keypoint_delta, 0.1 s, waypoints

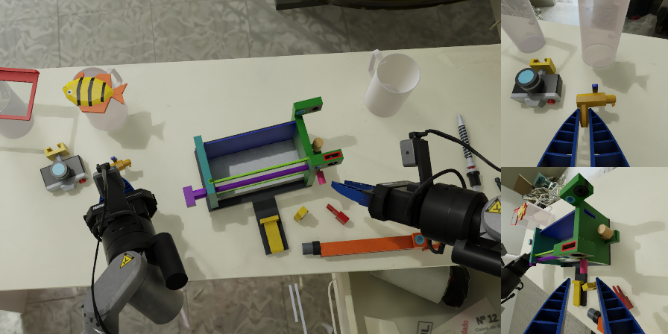R 161 998 255, -72 56 40, 68 70 23, 34. L -253 1081 285, -33 57 75, 92 3 39, 11. Camera 1125, 0 96 28, 100 0 0

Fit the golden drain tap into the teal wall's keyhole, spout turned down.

R496495500493494498504506501 L504496499488499496509499505
